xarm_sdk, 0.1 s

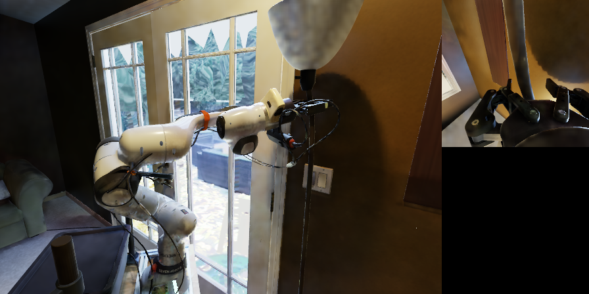R 502 -166 777, 98 1 20, -1 100 3, 71. Camera 30 -791 813, 21 95 -25, 98 -22 0
arm.set_servo_cartesian([501.8, -165.8, 777.5, 8.8, 78.5, 9.3])
arm.set_gripper_position(707)

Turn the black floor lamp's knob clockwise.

arm.set_servo_cartesian([493.0, -166.1, 778.4, 8.1, 79.4, 10.1])
arm.set_gripper_position(701)
